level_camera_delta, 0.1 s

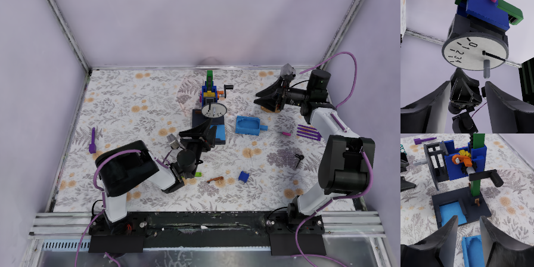R 204 722 579, -95 8 31, 31 0 95, 29. L 32 776 497, 26 -5 97, -41 -91 7, 44. Camera 958, 0 86 51, 100 0 0

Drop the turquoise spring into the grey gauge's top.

R500500500500500500501 L484495490493494513501
